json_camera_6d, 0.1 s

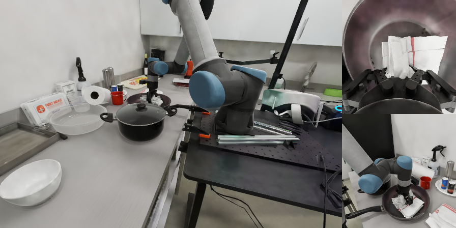R -141 -80 1017, -10 94 33, 22 -31 93, 53. Camera 444, 6 -89 -46
{"arm": {"position": [-0.141, -0.080, 1.017], "rotation": [-0.970, -0.163, 0.178, 0.221, -0.308, 0.925], "gripper": 0.053}}

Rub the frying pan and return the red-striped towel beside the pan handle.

{"arm": {"position": [-0.144, -0.072, 1.002], "rotation": [-0.971, -0.160, 0.177, 0.219, -0.307, 0.926], "gripper": 0.013}}
